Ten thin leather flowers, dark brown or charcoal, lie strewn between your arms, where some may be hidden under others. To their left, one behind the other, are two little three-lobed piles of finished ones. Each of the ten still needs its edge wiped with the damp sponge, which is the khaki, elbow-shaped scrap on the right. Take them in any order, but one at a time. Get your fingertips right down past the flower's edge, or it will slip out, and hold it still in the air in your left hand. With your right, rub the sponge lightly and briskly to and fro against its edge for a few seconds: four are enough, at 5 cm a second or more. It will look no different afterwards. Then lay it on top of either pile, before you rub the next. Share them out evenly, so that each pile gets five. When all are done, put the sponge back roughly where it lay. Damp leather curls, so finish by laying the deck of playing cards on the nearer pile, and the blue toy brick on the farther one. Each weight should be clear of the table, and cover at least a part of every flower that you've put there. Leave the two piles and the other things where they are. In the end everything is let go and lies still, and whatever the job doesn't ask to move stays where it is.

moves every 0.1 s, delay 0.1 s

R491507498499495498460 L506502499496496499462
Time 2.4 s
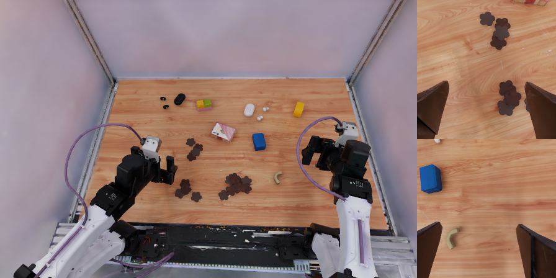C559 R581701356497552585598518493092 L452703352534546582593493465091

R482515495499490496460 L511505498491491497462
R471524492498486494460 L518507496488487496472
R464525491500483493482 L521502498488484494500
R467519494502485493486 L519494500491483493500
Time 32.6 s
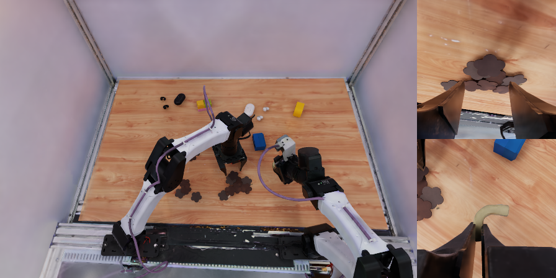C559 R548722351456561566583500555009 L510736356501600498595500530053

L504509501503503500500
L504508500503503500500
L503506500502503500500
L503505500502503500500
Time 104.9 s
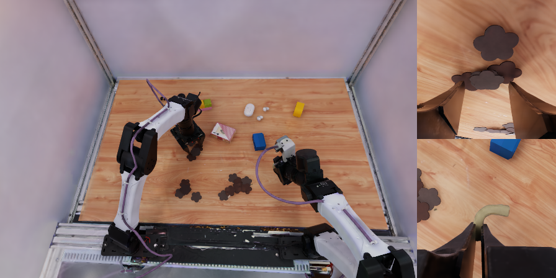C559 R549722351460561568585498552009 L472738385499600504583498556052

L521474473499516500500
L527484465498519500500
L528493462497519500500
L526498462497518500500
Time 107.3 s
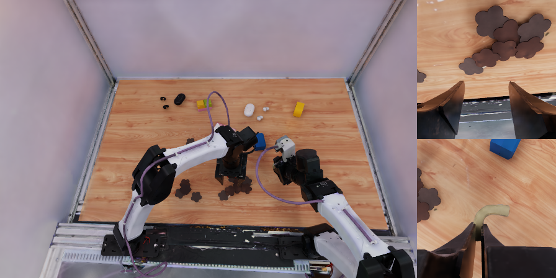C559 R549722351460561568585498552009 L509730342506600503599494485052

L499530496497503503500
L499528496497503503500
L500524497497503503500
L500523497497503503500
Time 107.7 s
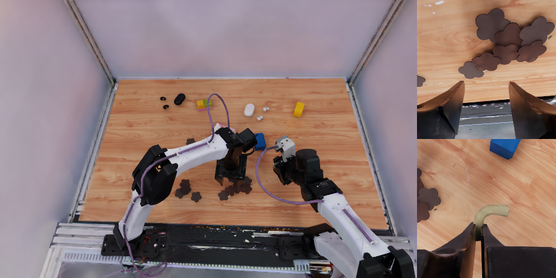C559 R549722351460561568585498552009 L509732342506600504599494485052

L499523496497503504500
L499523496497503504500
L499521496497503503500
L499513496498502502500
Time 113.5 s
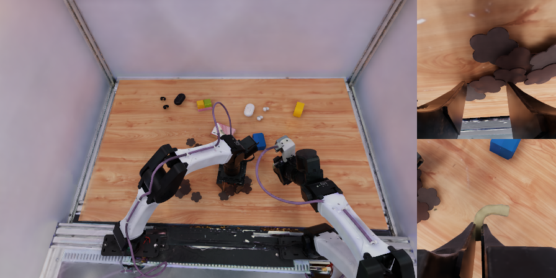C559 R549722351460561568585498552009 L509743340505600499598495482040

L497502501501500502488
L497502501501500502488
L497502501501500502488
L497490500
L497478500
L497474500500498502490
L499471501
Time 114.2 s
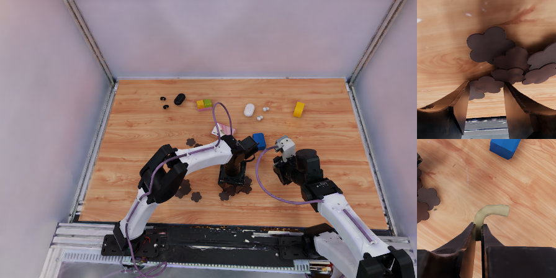C559 R549722351460561568585498552009 L509743340504600499598496483040

L500466504500490500490
L500462506500483499490
L498462512500477498490
L496461519500473498490
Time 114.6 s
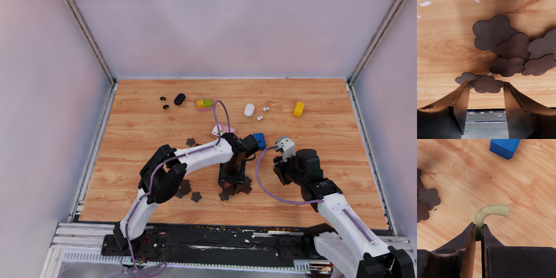C559 R549722351460561568585498552009 L509739339500600498600499492040

R489501497500498501492 L494463526501472497490
R478503494500497501492 L493463532501470496490
R465505492500496501492 L492468531501472496490
R458508491500497501492 L493469528501474497490
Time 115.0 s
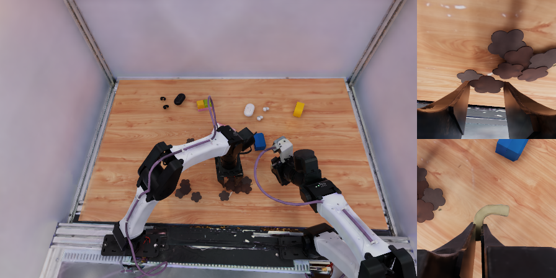C559 R545722350457561567583498556009 L507737345500600498599501515040

R463509493500500500492 L495471524501479496490
R465509495500502501492 L496472523501480496490
R466509496501503501492 L495475523501480497490
R466507497501503501492 L494475522500480497490
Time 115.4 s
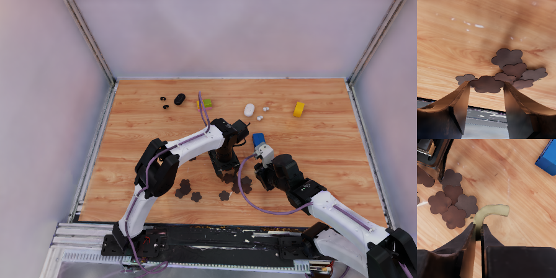C559 R531725346451562561577499563009 L505735351500600498594501534040

R464505499502503502492 L495476523500480497490
R465501502503504503492 L494479521500481497490
R467496505504504503492 L494481519500483497490
R471494506505504504492 L495483516499485498490
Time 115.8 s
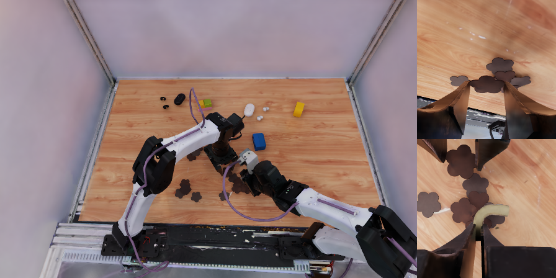C559 R518729342450564558575499567008 L504733356501600499586500551040

R481492508504505504492 L497483512499489497490
R485493510504504504492 L497483512499490497490
R487494511503504503492 L497483511499490497490
R486495511503502502492 L496483511499490498490
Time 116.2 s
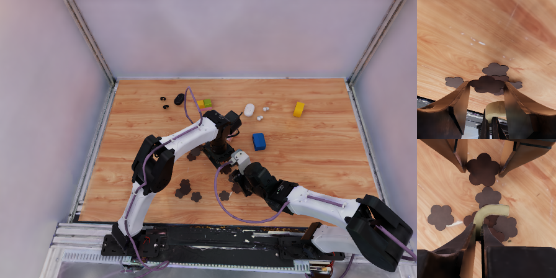C559 R514729343449563559575499566009 L503733358501600499582500558040

R487495510502502502492 L497483511499490498490
R488495509502501502492 L497484510499491498490
R489495508502501502492 L497484509499491497490
R489496507502501502492 L496484509499491497490
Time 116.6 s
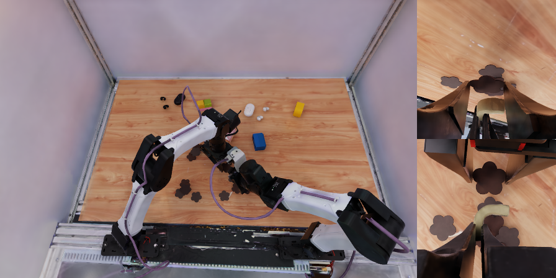C559 R510729346449562559575499566009 L503733360501600499577500564040

R489497506 L496484509500492497490
R491497504 L496484508500494498490
R493496503502500502492 L497484507500495498490
R495495502502501502492 L497484506500497497490
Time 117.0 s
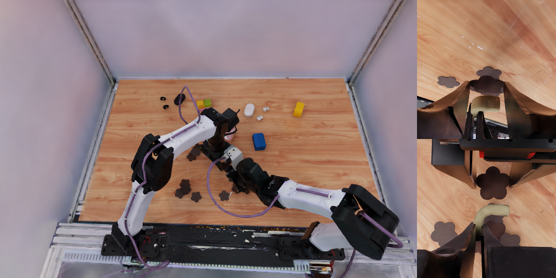C559 R508729347449562559575499567009 L502733361501600499574500567040

R496496502502501502492 L497484506500497497490
R497496501 L497484506500498498490
R497496501 L497485505500498498490
R497497501 L499486504
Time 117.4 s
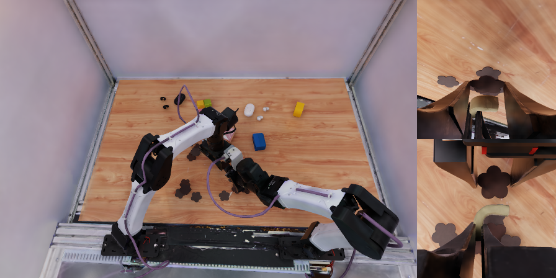C559 R508729347448562559574499567009 L502732362501600498573500569040

R499498501 L500491500
R500499501 L501494498
L501495499
L502495500
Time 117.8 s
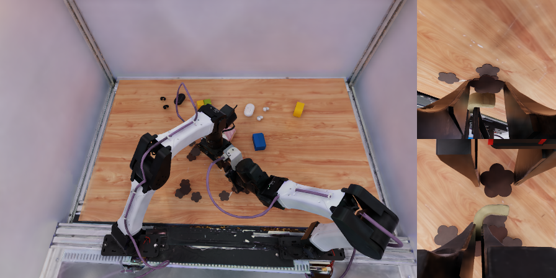C559 R507728347447560560575499567009 L501730362502600497572501569040

L502495501
L501495501
L501496501
L501496501
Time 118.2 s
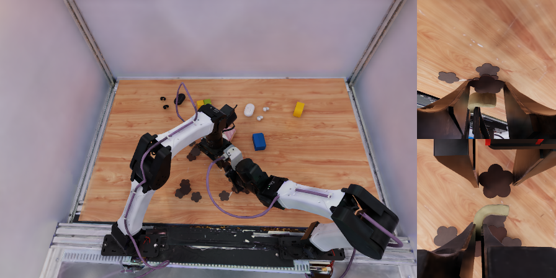C559 R507728348448560561575499566009 L501730362502600497572501569040

L501497501
hold
hold
hold
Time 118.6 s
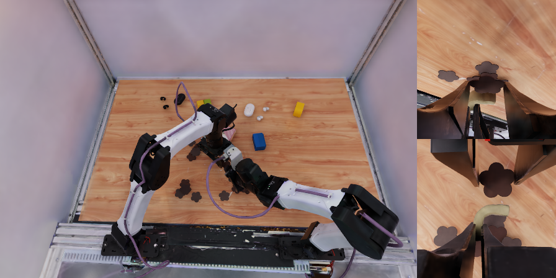C559 R507728347448560561575499566009 L502729362503600498572500569040

hold
L506501494500502500490
R500501499 L511501489500504500490
R496501494500497500492 L511501488500504500490
R491501489500495500492 L510501489500504500490
R501501500500500500492 L507501492
R514501513500506500492 L504501496
R512501511500505500492 L503501497
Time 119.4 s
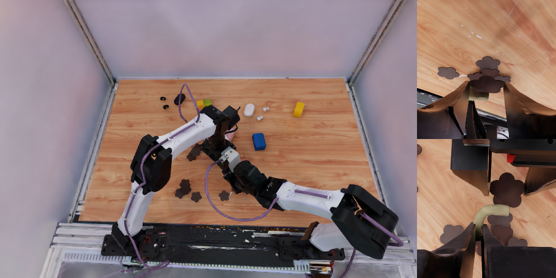C559 R505728346446560559573499568009 L503729360503600498574500567040

R504501503500501500492 L503501497
R494501492500497500492 L503501497
R490501488500495500492 L503501496
R500501498500499500492 L503501497
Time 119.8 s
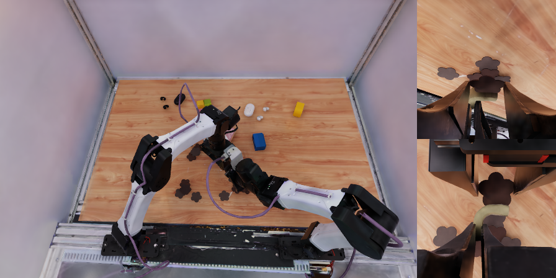C559 R506728346447560560574498567009 L503729360502600498574499567040

R513501513500505500492 L502501497
R511501511500504500492 L502501498
R504501503500501500492 L502501498
R494500493500497500492 L501501496
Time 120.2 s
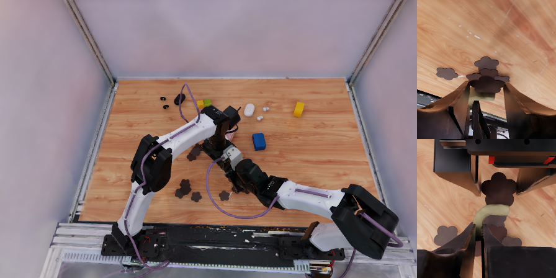C559 R507728347448560561575498566009 L504729360503600499574499567040

R490500488500495500492 L501501496
R500500499500499500492 L501501497
R511499513500504501492
R508499511500503501492
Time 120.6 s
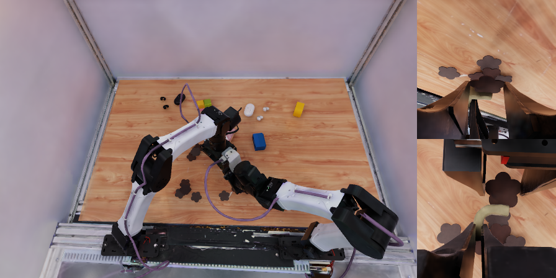C559 R506728346448561560574498567009 L504729360502600498575500567040

R501499503500500501492
R492498494501496501492
R488498490501495501492 L499501498
R498498500501499501492
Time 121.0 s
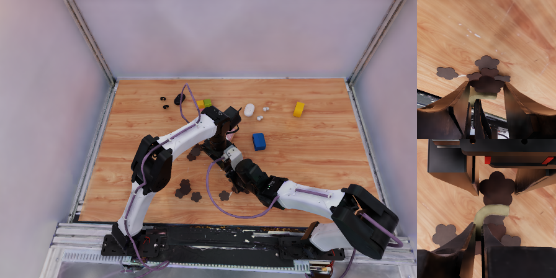C559 R507729347449561560575498566009 L504729360502600499575499567040

R510498513500505501492
R508498512500504501492
R501498504500501501492
R492498495501496502492
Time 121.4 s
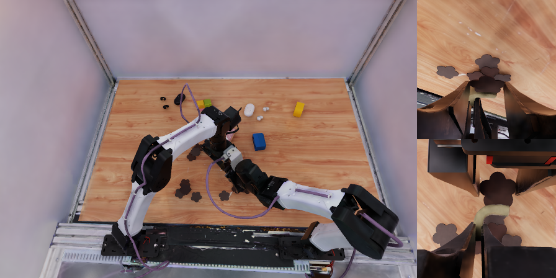C559 R508729347450562560576498565009 L505729359503600498575499567040

R487497490501494502492 L498502501
R496497501501499502492 L498502502
R508497513501504502492 L498502502
R507497512501504502492 L498501502
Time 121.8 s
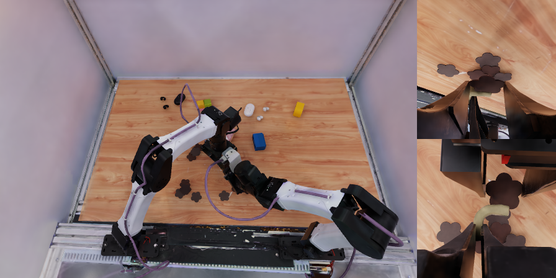C559 R507729345448562559574498567008 L505729359503600497575499567040

R500497504501500502492 L498502502
R491497495501496502492 L497502501
R487497491501495502492 L497502500
R497497501501499502492 L497501501
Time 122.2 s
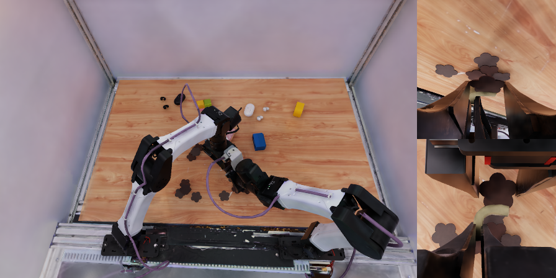C559 R508729347449562560575498566008 L505729359504600498575499567040

R509497514501505502492 L497501501
R508497513501504502492 L497501501
R500497505501501502492 L498501501
R490497494501496502492 L498501500
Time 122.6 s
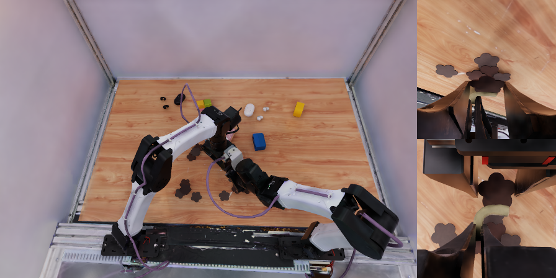C559 R509729348450562561576498565008 L505729359504600498575499567040

R485497488501494502492 L498501500
R496497500501499502492
R510497515501505502492
R509497514501505502492
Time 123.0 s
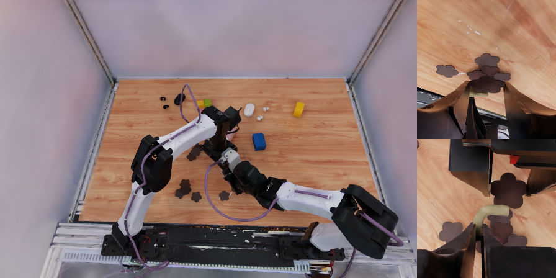C559 R506729345447562559574498568008 L505729359503600498575499567040

R501497506501501502492
R490497493501496502492
R484497488501493502492
R496497500501499502492
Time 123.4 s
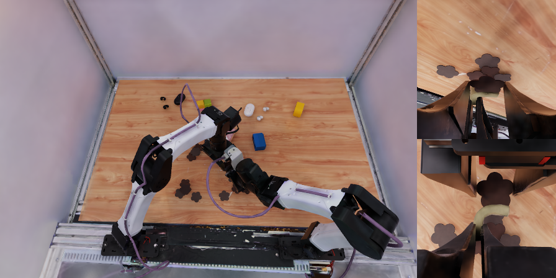C559 R508729347449562560575498566009 L504729359503600498575499567040

R510497515501505501492
R508498513501504501492
R501497505501501502492
R491498494501496502492
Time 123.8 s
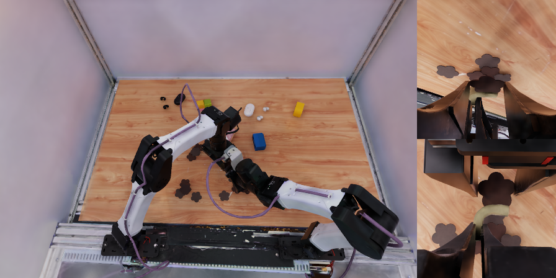C559 R508729347449562560576498565009 L504729359503600498575499567040

R486498489501494501492
R493498496501497501492
R501498505501501501492
R509498514501505501492
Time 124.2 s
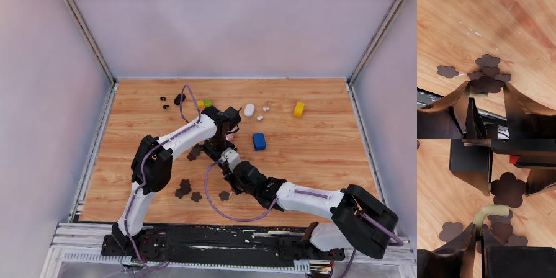C559 R506729345447562558573498568009 L504729359503600498575499567040

R511498516501506501492
R511498516501506501492
R505498510501503501492
R500498504501501501492
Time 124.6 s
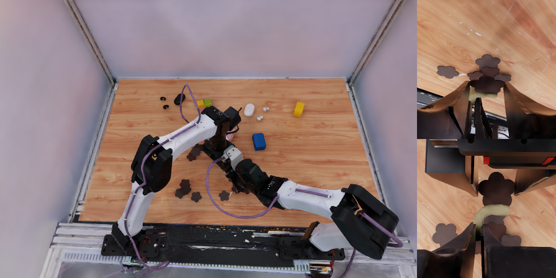C559 R508729347449562560576498565008 L504729359503600498575499567040

R497498500501499501492
R495498499501498501492
R495498499
R496498499
R496498500
R496497501
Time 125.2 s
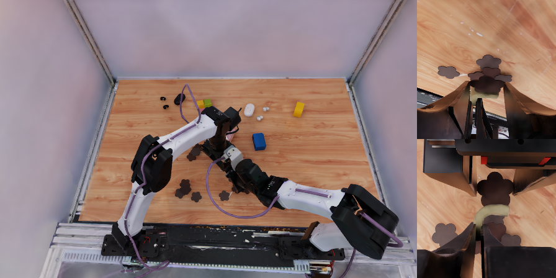C559 R508729347449562560575498566008 L504729359502600498575500567040

R497497501
R497497501
R497497501
R497497501
R497497501
R497498501
R497498502
R498498502
R498498502
R498498502
R498498501
R498498501
R499497501
R498497501
R499497502
R499498502
R499498501
R499498502
R499498502
R499498502
R499498501
R499498501
R510496503501502501492 L489500502500503500490
R521495503501503501492 L476500504500506501490
R533493504501505501492 L463502497499508501490
R544492504501506500492 L453503490499509503490
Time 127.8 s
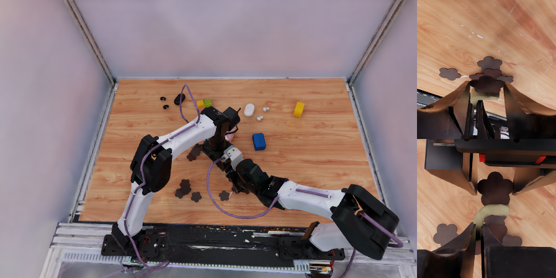C559 R508727348448559561576499565008 L502730359502600497576500565040

R551504497497505496492 L450499488501510502490
R554518489492503492492 L454495489503510500490
R555525485489502490492 L455496489504511500490
R556528481487502489492 L454499488503510501490
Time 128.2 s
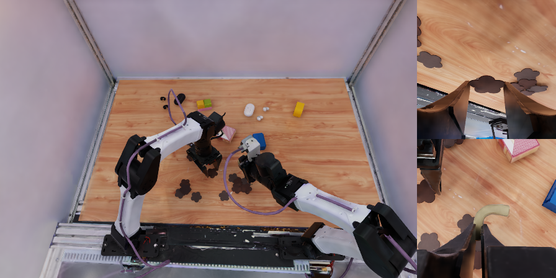C559 R519717354449548571581500559009 L488731353500600493581504559040

R544531478487500489492 L466501493503508502490
R542533476486500489492 L465503492503508502490
R542535476485500490492 L464505491503508502490
R545534476484500490492 L458507487503509503490
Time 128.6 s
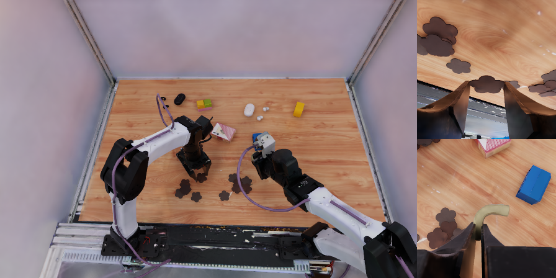C559 R531715356453548574583498555009 L477733348500600492585504552040

R542533477485501491492 L462503491503507503490
R534533475484499492492 L472507497504508503490
R527534473484499493492 L478512500504508503490
R525535473483499494492 L481516500503507504490
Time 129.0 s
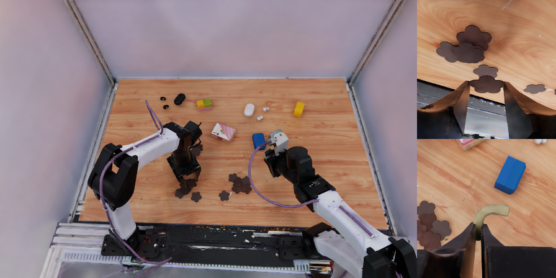C559 R540714358457548577586496551009 L470734344499600492588504547040

R523533474484499495492 L482515500503506504490
R519534473484499495492 L484511502503505504490
R516533473484499495492 L485510503503504504490
R511533473484498496492 L487507503503503504490
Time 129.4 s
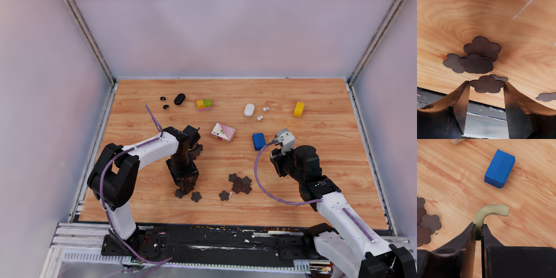C559 R546714358459549577587495549009 L468738343498600492591505542040

R509533473484498496492 L488508503502502504490
R507533474484499496492 L488510503502501504490
R506533474484499496492 L489509503502501504490
R505532474485499497492 L488509502501500504490
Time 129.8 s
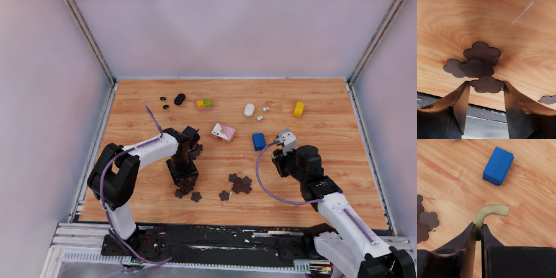C559 R547714357459550576586495550009 L467739343499600494591504541040

R507532475485499497492 L488509502501500504490
R506530476485499497492 L488508502501500504490
R505525479487499497492 L488508501500500504490
R503518484490500498492 L489506501500500504490
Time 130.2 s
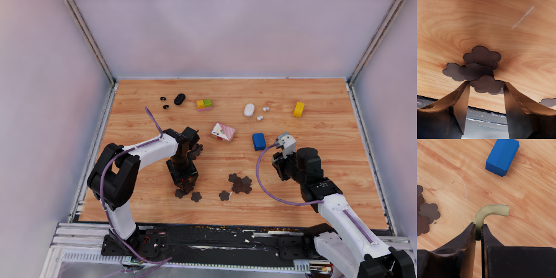C559 R547718354459554573586496551009 L467740344499600494591503541040

R502514488492500498492 L489506501500500505490
R501510491495500499492 L489506500500500505490
R501505495497500499492 L489506500500500505490
R501502499 L490505500500500504490
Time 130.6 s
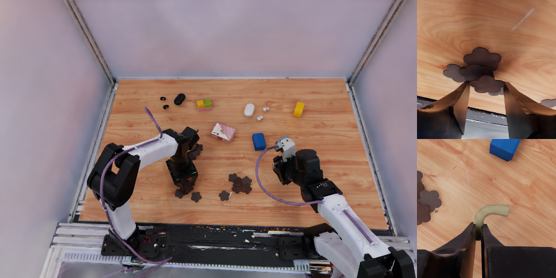C559 R548722351460560569586499551009 L467740344499600495591503541040

L492505499500500503490
R500498502 L495503499
R499497502 L498502499
R500498502
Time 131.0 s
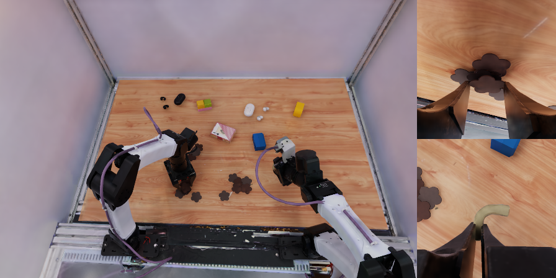C559 R548723350460561568586499551009 L464741344496600495591506541040

R500498502
R500498502
R499498502
R500498502
R501498503
R500498502
R499498502
R499498502
R500498502
R500498502
R500498502
R500498502
R501498502
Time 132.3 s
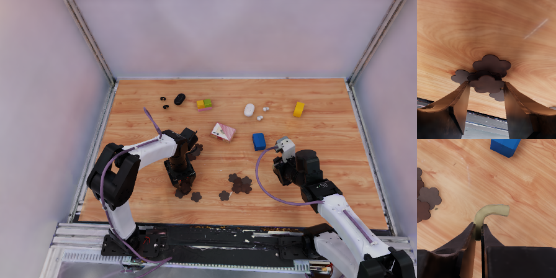C559 R548722351460561568586499551009 L464741344495600495591506541040

R500499501
L500500500500500500514
L500500500500500500514
L500500500500500500512
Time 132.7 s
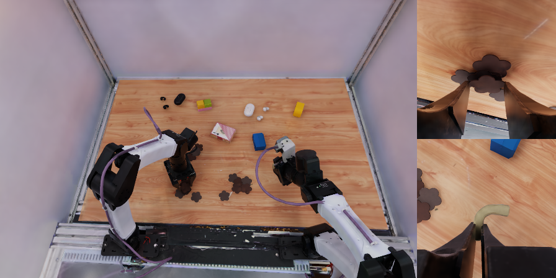C559 R548722351460561569586499551009 L464741344495600495591506541051

hold
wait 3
L502488500
L503476500
L516471496501496499500
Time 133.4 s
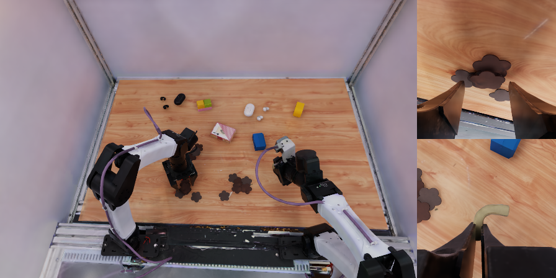C559 R548722351460561569586499551009 L464741344495600494591507541052

L530467495502493498500
L538469492503491498500
L545473489503490497500
L547479489503489497500
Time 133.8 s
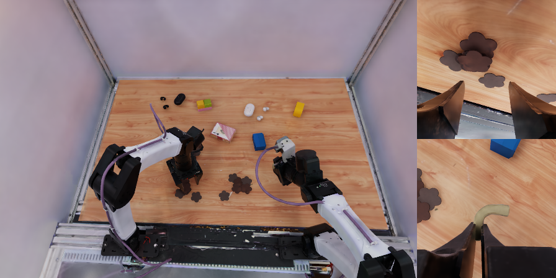C559 R548722351460561569586499551009 L471736343495600496590506544052

L549484488502487496500
L536488491501489497500
L537492491500489498500
L538494491500489498500
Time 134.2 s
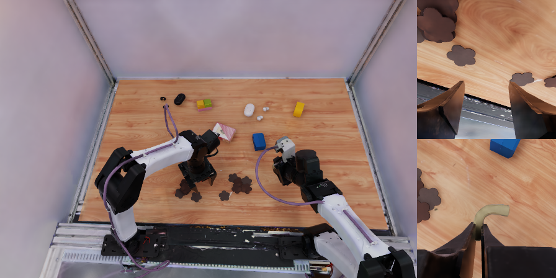C559 R548722351460561569586499551009 L483733339498600499586502550052

L544494492501489498500
L538494491501491498500
L531497493501490497500
L525500496501490497500
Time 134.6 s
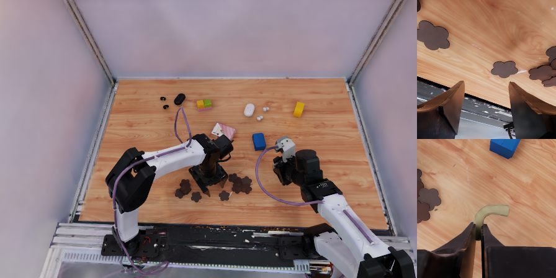C559 R548722351460561569586499551009 L493734337498600500583502556052

L525501497502490497500
L526502498502492496500
L523499499503493496500
L519499502503495496500
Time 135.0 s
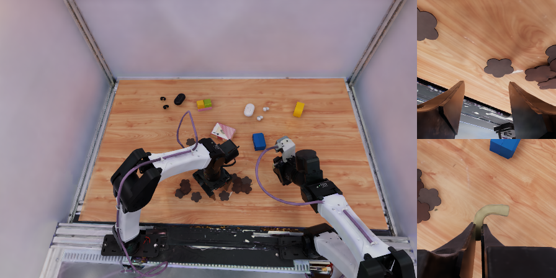C559 R548722351460561569586499551009 L498737334498600499578502562052

L515499504503496496500
L512502503502498497500
L510504502501499497500
L508506501
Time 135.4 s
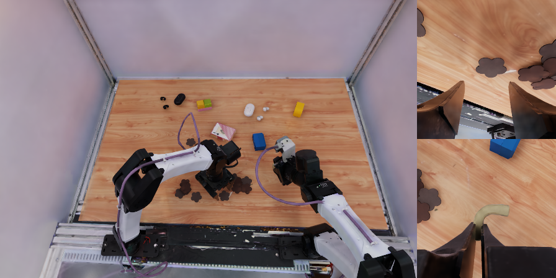C559 R548722351460561569586499551009 L500737335500600501577500564052

L506505500
L505503499
L503502498
L503501498
